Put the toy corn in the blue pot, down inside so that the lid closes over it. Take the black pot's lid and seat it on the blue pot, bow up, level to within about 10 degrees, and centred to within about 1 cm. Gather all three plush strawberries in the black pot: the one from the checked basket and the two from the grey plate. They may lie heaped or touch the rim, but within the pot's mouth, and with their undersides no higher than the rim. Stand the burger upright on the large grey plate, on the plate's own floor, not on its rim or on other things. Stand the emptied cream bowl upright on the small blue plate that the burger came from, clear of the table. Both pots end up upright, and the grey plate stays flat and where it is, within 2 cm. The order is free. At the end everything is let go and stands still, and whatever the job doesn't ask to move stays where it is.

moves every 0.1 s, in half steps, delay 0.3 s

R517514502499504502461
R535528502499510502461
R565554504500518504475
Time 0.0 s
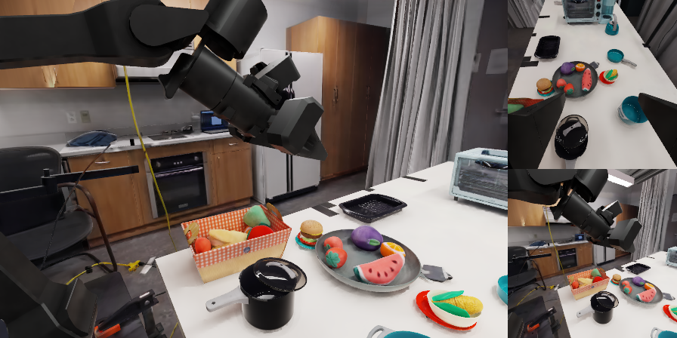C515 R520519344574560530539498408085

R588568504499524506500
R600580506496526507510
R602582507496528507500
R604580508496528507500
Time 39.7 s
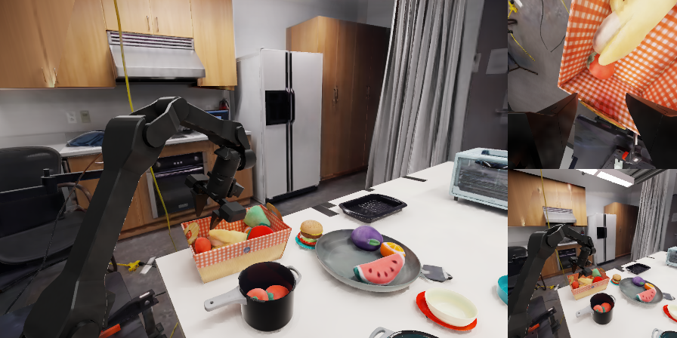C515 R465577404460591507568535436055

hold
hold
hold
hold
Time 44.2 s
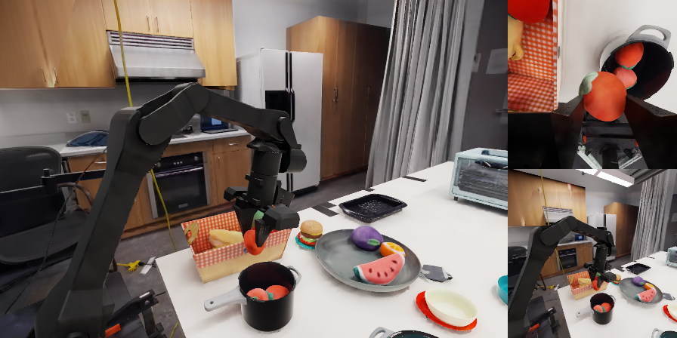C515 R499573367480597489559503420037

R514506485
R505502496
hold
hold
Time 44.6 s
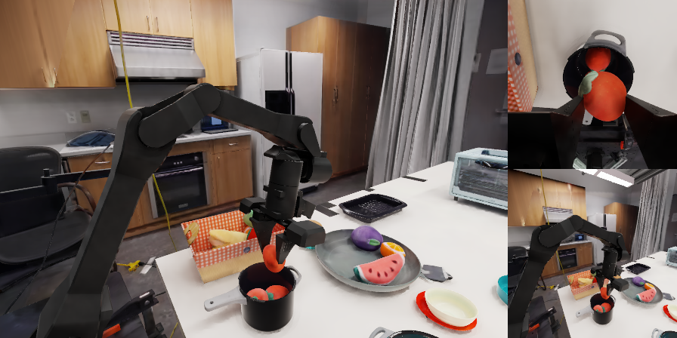C515 R507575358482598489558501419037

hold
hold
hold
R497520496
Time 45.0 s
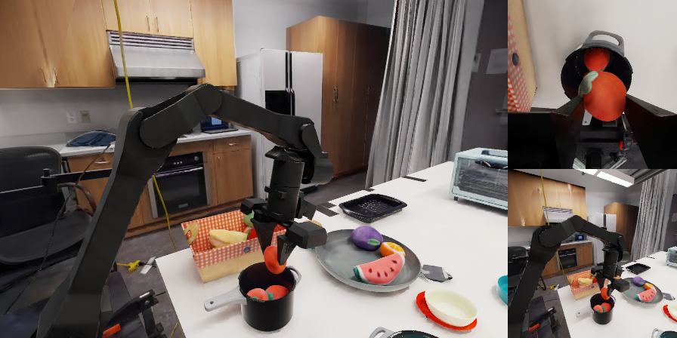C515 R507575358482598488559501419037

R496536495
R494552495
R492558494
R494546495
R496532495
R500514500
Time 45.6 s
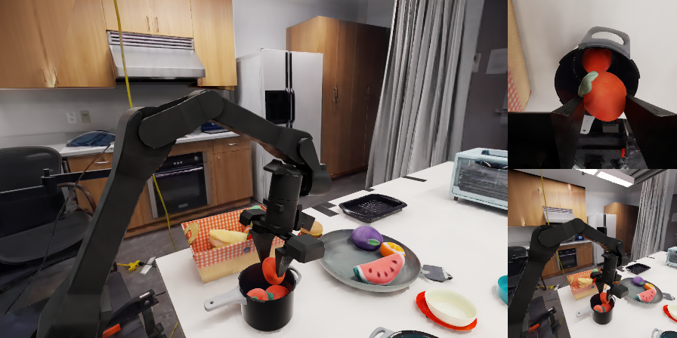C515 R506583357482598488559501419037

R500506500
hold
hold
hold
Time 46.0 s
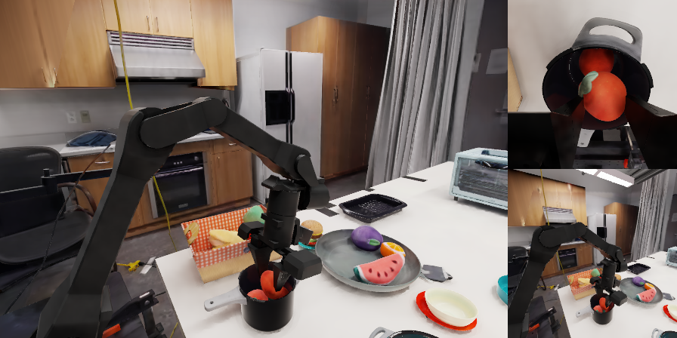C515 R505588356482598488559501419037

hold
R500500500498500499520
R500500500498500499520
R500500500500502500519
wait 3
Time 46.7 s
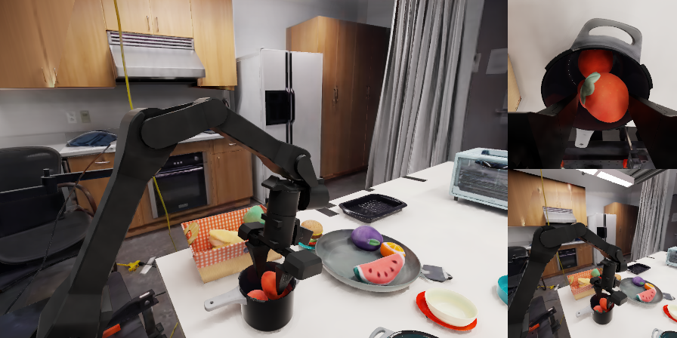C515 R505588356482598488559501419057

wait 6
R502480501
R504458502
R519436532507498490500
R534428560512496481500
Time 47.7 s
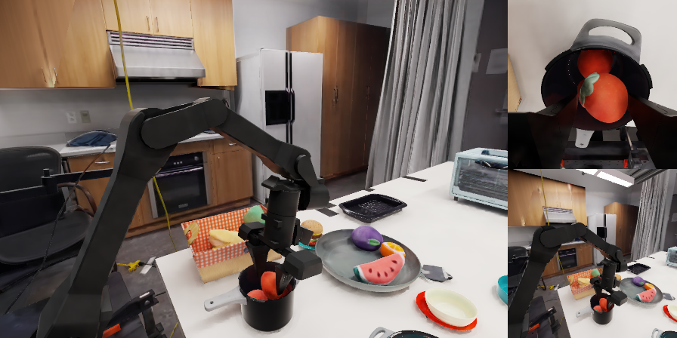C515 R505588356482598488558501419055

R550452591519494472500
R558480610524494465500
R563496618527494464500
R563492619528492463500
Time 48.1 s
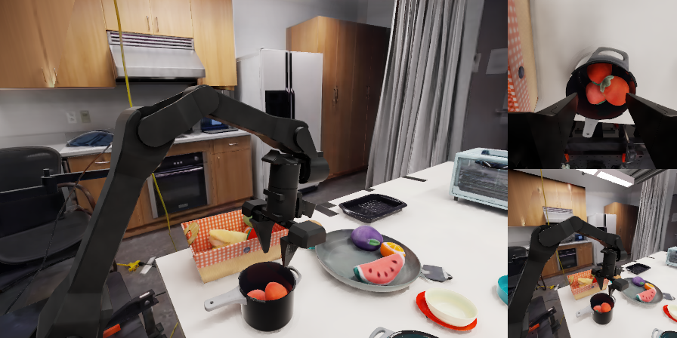C515 R510576364491599493560500420055

R562492617526492462500
R562492617526494462500
R560498616524494467500
R560506616522494471500
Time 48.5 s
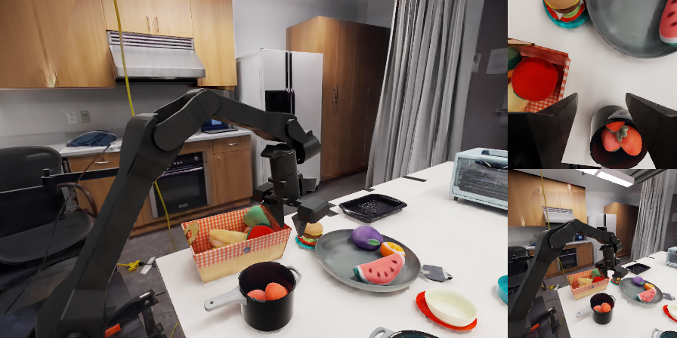C515 R522575387515598512564499423055

R552516596514498480500
R540524581508498488500
R528522555503500495500
R519518534
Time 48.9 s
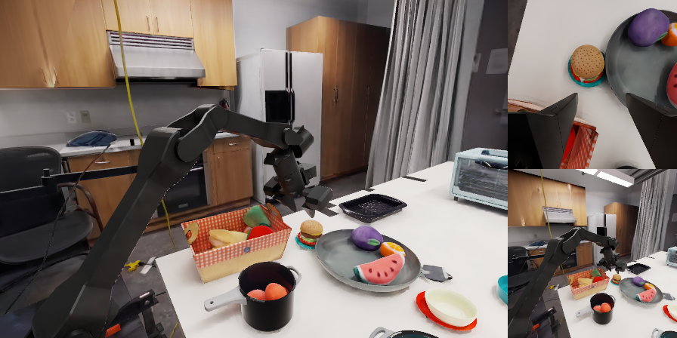C515 R535576410535589527566496425055

R509510513
R503504504
hold
hold
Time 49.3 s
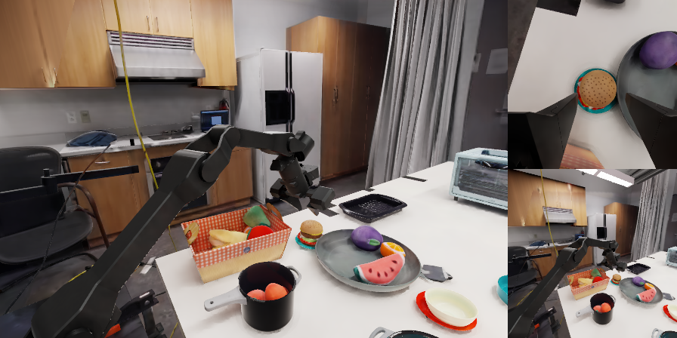C515 R540580420538588529566496425055

hold
hold
hold
hold
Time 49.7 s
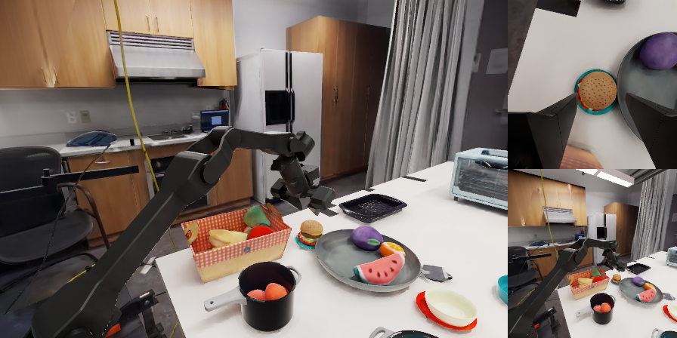C515 R540580420539588529566495425055

hold
R500502500500498500531
R498502499500500500531
R500502500500500500518
hold
R502496501
hold
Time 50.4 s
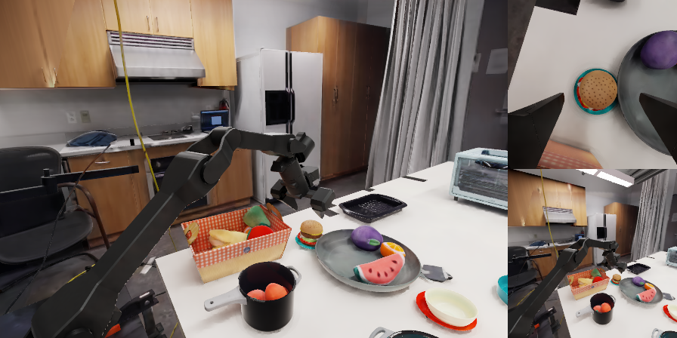C515 R540581420538588529566495425088

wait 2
R507522508504500497500
R518542514505500494500
R517558515505500496500
R512564513
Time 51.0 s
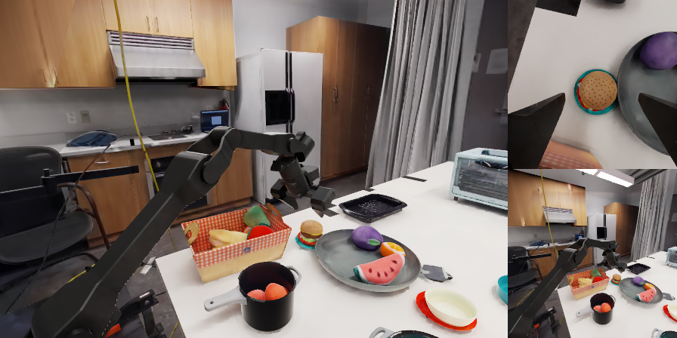C515 R540581420539587529566495425086

R505550507
R504534505
R501514503
R502504501
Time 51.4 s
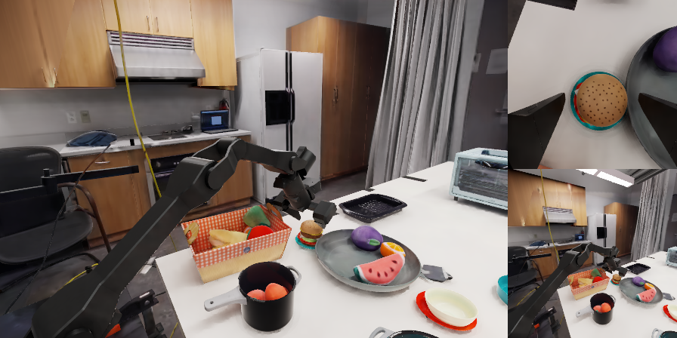C515 R543592423541586531566496425086

hold
hold
R499500502501498498460
R499500502501498498460
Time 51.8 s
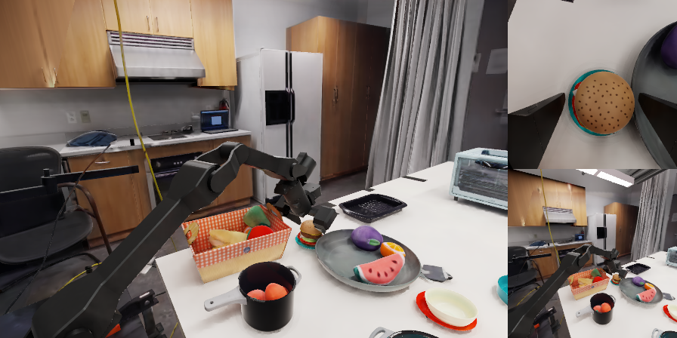C515 R543595423541586531566496425086

R497500501500500500460
R500500500500500500460
R500498500500500500460
R501500498500500500460
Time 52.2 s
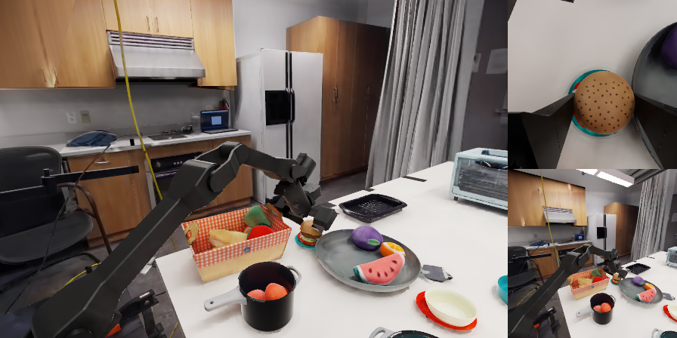C515 R543595423541586532566496425059

hold
hold
hold
hold
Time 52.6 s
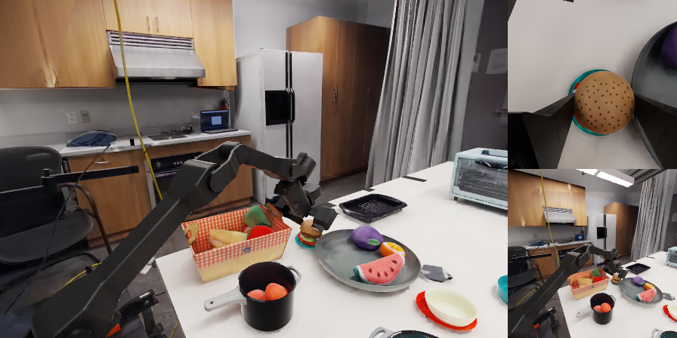C515 R543595423541586531566496425058

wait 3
R495484504
R491470509
R491432504
R494398499
R522404466502500496490
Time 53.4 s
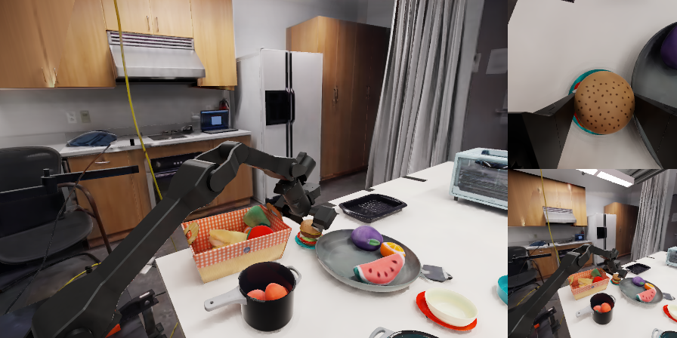C515 R542594423541586531567496426058

R548422437
R570474412
R577508402496500503490
R569534414
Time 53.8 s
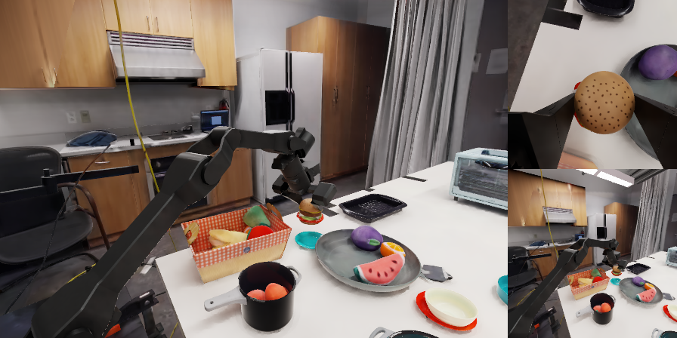C515 R544576421542585533566496425058

R556546430
R536542456
R523532473
R510514489
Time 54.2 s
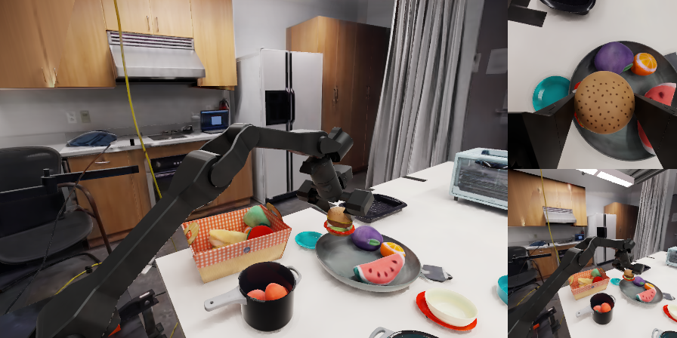C515 R558577402541586531566496425058

R502506496
hold
hold
hold
